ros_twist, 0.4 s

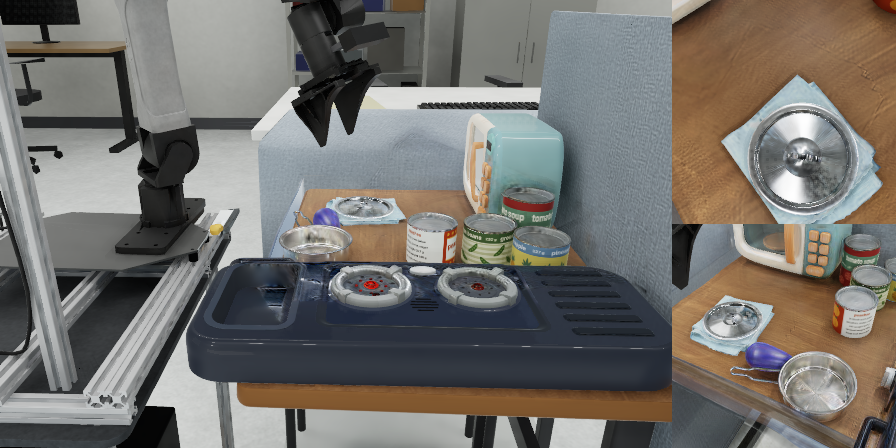R 243 163 124, 42 -19 -89, -53 -84 -7, 74. Camera 307 -750 329, -6 93 -37, 100 7 0

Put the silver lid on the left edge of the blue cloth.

twist: {linear: {x: 0.000, y: 0.001, z: 0.002}, angular: {x: -0.01, y: 0.00, z: 0.00}}
gripper: {position: 0.074}
